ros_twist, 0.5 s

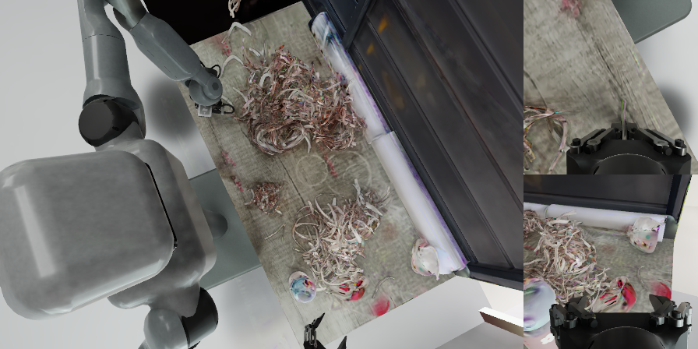R 299 -453 174, 76 31 -57, 37 -93 -1, 89. L 199 374 14, -6 12 -99, -89 44 10, 7. Camera 211 -112 1220, 6 15 -99, 92 -39 0

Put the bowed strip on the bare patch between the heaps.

right_twist: {linear: {x: 0.000, y: 0.000, z: 0.000}, angular: {x: 0.00, y: 0.00, z: 0.00}}
right_gripper: {position: 0.089}
left_twist: {linear: {x: -0.001, y: 0.022, z: 0.003}, angular: {x: 0.11, y: 0.06, z: 0.00}}
left_gripper: {position: 0.000}
